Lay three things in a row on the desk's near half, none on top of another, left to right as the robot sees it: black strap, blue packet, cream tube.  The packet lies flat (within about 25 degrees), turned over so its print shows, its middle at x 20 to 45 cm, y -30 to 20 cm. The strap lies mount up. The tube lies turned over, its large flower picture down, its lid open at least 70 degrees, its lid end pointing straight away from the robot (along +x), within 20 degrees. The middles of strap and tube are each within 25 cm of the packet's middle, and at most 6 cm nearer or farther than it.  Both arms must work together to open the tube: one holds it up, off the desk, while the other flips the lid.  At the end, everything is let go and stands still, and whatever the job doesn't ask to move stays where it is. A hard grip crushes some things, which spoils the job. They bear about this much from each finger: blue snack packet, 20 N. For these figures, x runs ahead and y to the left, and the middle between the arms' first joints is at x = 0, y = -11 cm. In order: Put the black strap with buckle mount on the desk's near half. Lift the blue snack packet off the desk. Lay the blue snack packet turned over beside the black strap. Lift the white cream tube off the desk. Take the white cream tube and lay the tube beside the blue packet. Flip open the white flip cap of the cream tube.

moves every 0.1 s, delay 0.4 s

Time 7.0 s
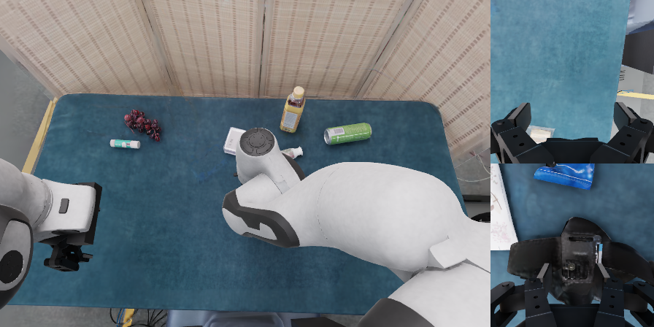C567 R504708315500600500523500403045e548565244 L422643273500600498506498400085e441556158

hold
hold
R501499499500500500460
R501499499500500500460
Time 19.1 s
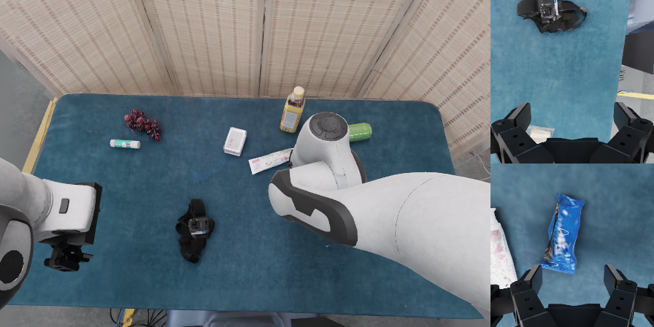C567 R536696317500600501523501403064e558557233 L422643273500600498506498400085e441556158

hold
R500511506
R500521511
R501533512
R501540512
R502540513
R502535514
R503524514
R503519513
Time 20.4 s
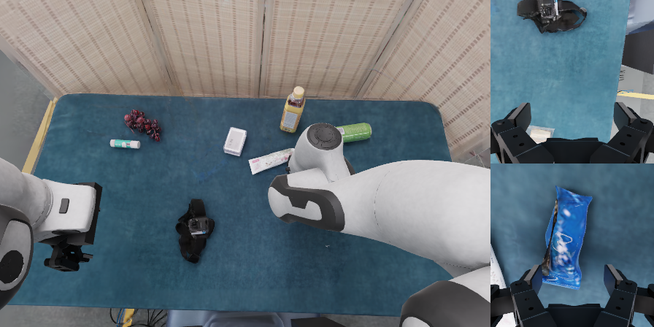C567 R535709319498600500522501402064e557563243 L422643273500600498506498400085e441556158

R503515509500499497500
R503516509500499497500
R502513509500499497500
R502510509501498497500
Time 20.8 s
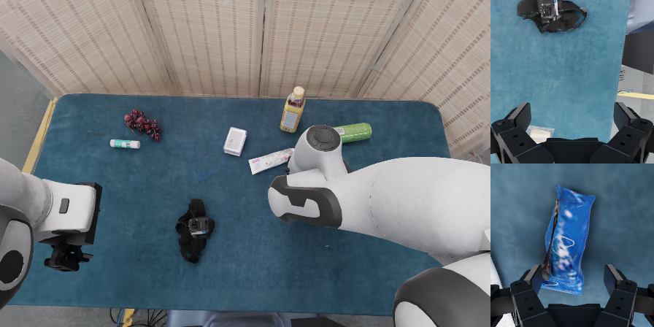C567 R535712319497600500521501402064e557564246 L422643273500600498506498400085e441556158

R502507509501498497500
R502505509501498497500
R503505509500499497500
R503505508500499497500
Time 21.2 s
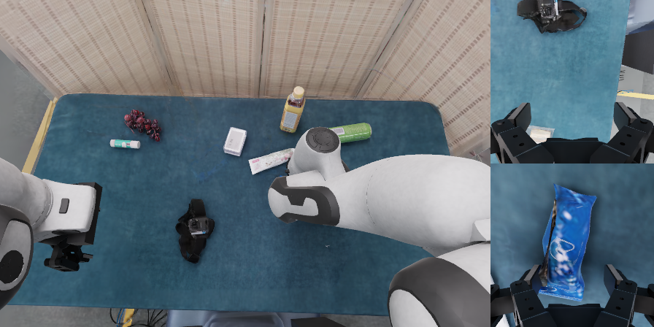C567 R536715319497600500521500402064e557566248 L422643273500600498506498400085e441556158

R502505507500499497500
R500504504
R499503502
hold
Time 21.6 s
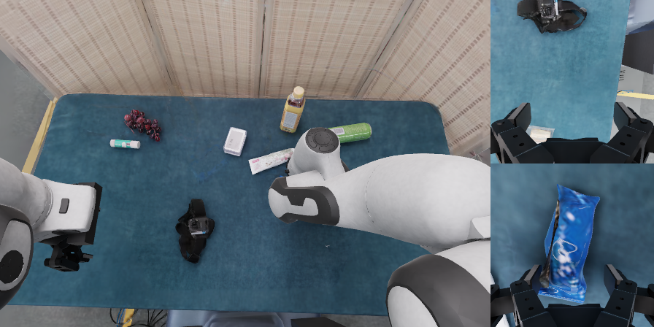C567 R536715320497600500522501402064e557566249 L422643273500600498506498400085e441556158

hold
R501498498
R501498498
R501498498
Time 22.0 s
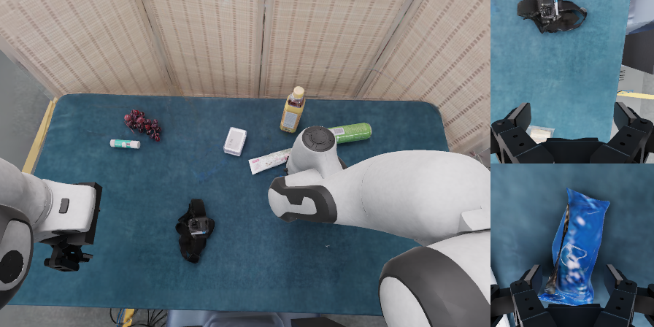C567 R536717322499600501523501403064e556567250 L422643273500600498506498400085e441556158

R501498499
R501497499
R501497499
R500497499
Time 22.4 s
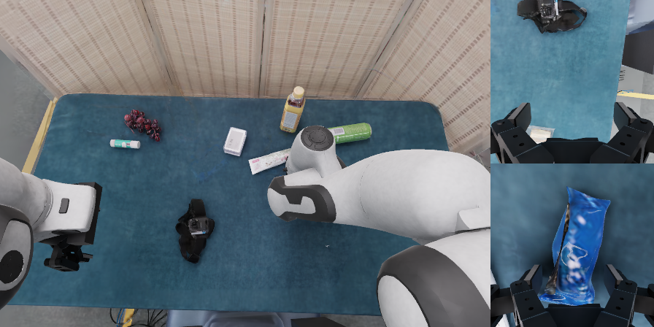C567 R536717322500600500523500403064e556568250 L422643273500600498506498400085e441556158

R500497499500500500475 L500500500500500500480
R500497499500500500475 L500500500500500500480
R500497499500500500477 L500500500500500500481
R500498499500500500492 L500500500500500500495
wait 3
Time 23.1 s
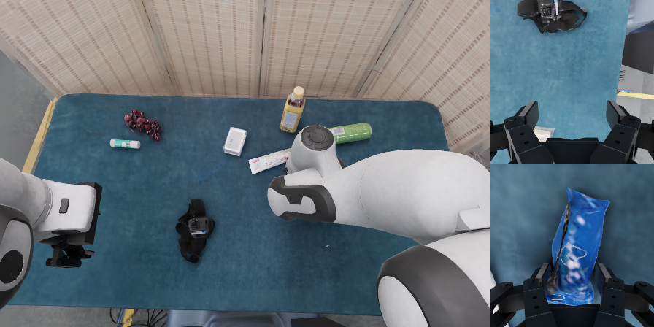C567 R536717322500600500523500403043e556568250 L422643273500600498506498400068e441556158

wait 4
R500485498 L504502502500497497500
R500470499 L508503504500493493500
R500470499 L508503504500493494500
R496462496501497505500 L511505506500491491500
R492458491500493509500 L514507508500488488500
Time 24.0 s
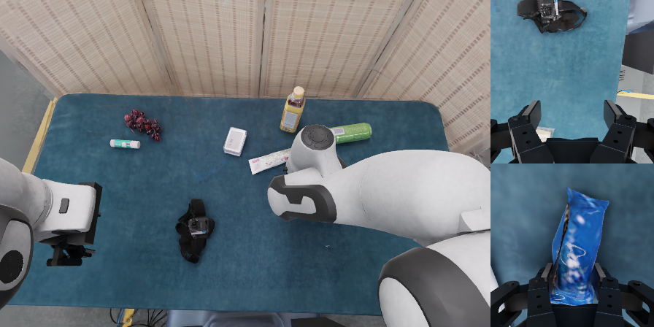C567 R536716322500600500523500403039e556567249 L422643273500600498506498400065e441556158

R492463489499492510500 L514507508500489488500
R490468487500488514500 L516509510500487487500
R487473486501484517500 L518509512500484485500
R483479484502481520500 L521510515499482483500
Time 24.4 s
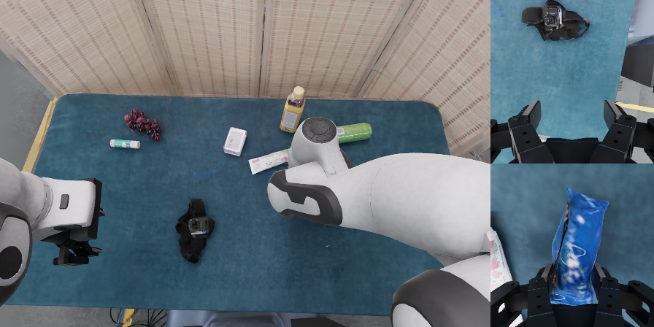C567 R536708322500600500524500403039e557563244 L425644274507600498514497401065e441556159

R483482484503481521500 L521511515498481482500
R483484485504481521500 L521512515497481482500
R482484486505481521500 L521513516496481482500
R482484487506481521500 L521512516495482482500
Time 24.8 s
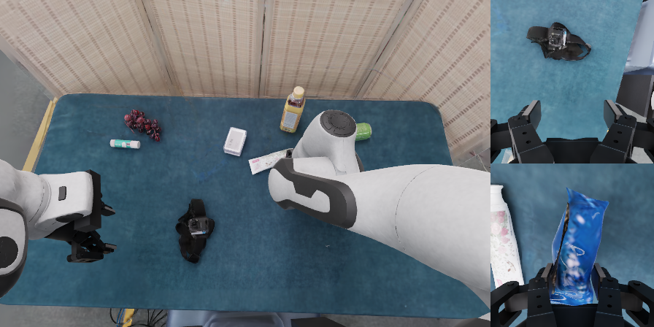C567 R533699320489599499533503406039e560559237 L430646275519598498525494403065e440555161

R481484488508482521500 L521512516494482482500
R481483488509482521500 L520512516493483482500
R481483488510483522500 L520512516493483482500
R481482488511484522500 L519512516492483482500
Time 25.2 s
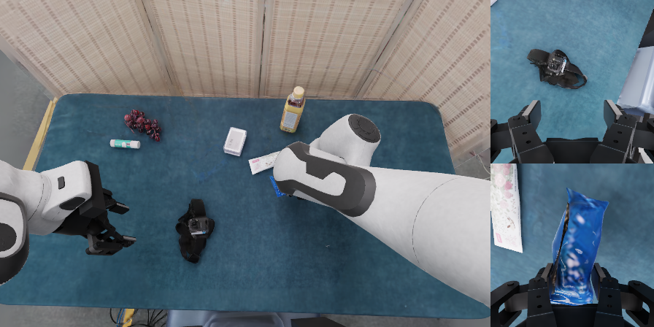C567 R527694314467594497551515415039e562556232 L439649278540592500542481411065e437553167

R481482489512485522500 L519512515491483483500
R482482490513485522500 L519512515490484483500
R481482490514486522500 L520511514489485482500
R481482491515487523500 L520511514488486481500
